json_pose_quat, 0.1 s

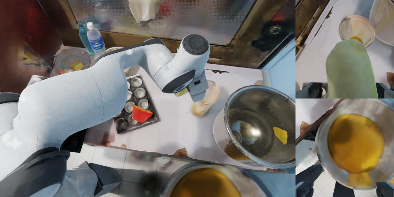R 330 -216 316, 0 -2 -100, 1 -100 2, 78. L 623 226 354, 21 4 -98, -31 -94 -11, 60. Camera 274 45 966, 26 33 -91, 79 -62 0
{"right": {"position": [0.330, -0.216, 0.316], "rotation": [0.009, 1.000, 0.007, 0.000], "gripper": 0.078}, "left": {"position": [0.623, 0.226, 0.354], "rotation": [0.039, -0.981, 0.163, -0.101], "gripper": 0.060}}

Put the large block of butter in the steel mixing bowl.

{"left": {"position": [0.661, 0.187, 0.361], "rotation": [0.038, -0.978, 0.175, -0.111], "gripper": 0.056}}
